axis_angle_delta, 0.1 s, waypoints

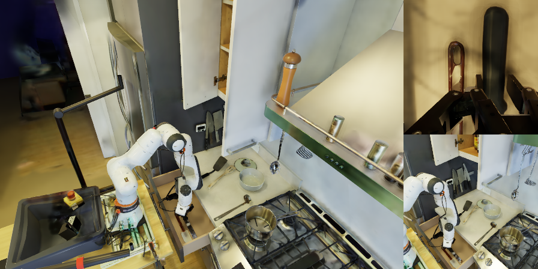R 327 -8 -167, 0 21 -98, 100 -1 0, 35. Camera -19 -980 1290, 36 72 -59, 89 -45 0

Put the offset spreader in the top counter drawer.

position: -0.4 -0.7 0.0; rotation: -0.90 0.19 0.38 1.8; gripper: 4.2
